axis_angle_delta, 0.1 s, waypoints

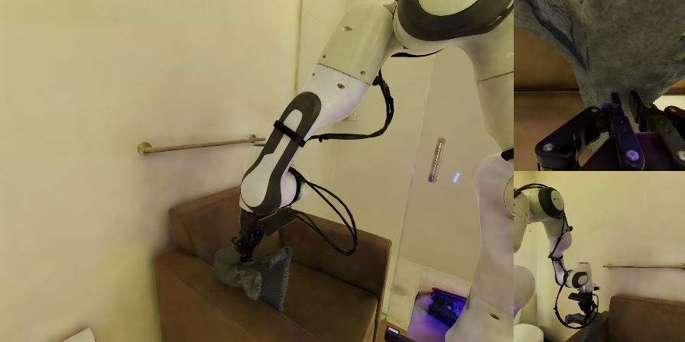R 535 101 46, 14 3 -99, -6 100 2, 17. Camera 125 533 440, 64 -74 -21, -75 -66 3

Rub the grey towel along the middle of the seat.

position: 3.1 6.4 -0.5; rotation: -0.37 0.87 -0.34 2.9; gripper: 0.0
